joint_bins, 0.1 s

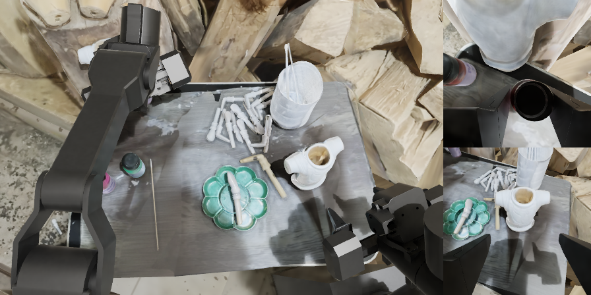R joints 13 26 35 -54 2 2, 183 -196 146, 70 12 -71, 17 -99 0, 76. L joints -19 128 104 -44 -14 -30, 505 100 53, 43 11 -89, 23 -97 0, 31. Camera 148 27 671, 31 -9 -95, -24 -97 1

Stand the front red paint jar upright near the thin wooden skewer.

128 128 128 128 128 128 226 128 111 114 126 130 134 0
